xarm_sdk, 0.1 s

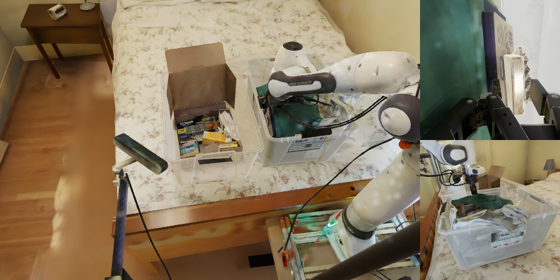R 487 242 160, 0 6 -100, 0 100 6, 37. Camera -293 587 1103, 57 -6 -82, -10 -99 0
arm.set_servo_cartesian([487.4, 242.4, 159.8, 176.6, 0.1, -179.8])
arm.set_gripper_position(356)

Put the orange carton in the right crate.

arm.set_servo_cartesian([486.9, 241.8, 163.0, 176.7, 0.1, -179.7])
arm.set_gripper_position(348)
